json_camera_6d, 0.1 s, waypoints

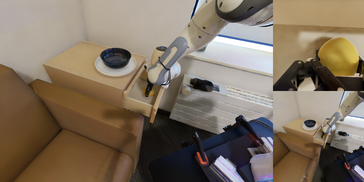R 80 13 921, -16 68 72, -36 64 -68, 59. Camera 487, 6 -71 -70
{"arm": {"position": [0.080, 0.013, 0.921], "rotation": [0.921, 0.363, -0.141, -0.357, 0.640, -0.681], "gripper": 0.059}}

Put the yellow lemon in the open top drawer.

{"arm": {"position": [0.081, 0.013, 0.919], "rotation": [0.921, 0.362, -0.144, -0.357, 0.637, -0.683], "gripper": 0.089}}
